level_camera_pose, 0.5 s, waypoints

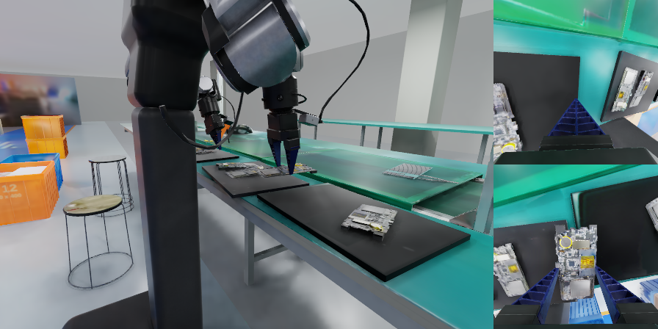R 106 160 650, 17 98 5, 31 0 -95, 71. L -119 177 1091, 32 92 -23, 52 -37 -77, 0. Camera 232, 0 23 97, 100 0 0
R526540413517598505531500405071 L470544523532592477552463423000

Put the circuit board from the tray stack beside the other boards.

R517542423516598506537500407030 L458544539532593480555465424000
